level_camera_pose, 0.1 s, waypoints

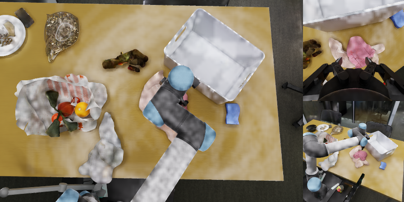R 94 890 176, 0 100 0, 67 0 -75, 80. Camera 1050, 1 99 17, 100 -1 0
R523722294500600500567500425080

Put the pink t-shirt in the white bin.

R524732293500600500567500426042
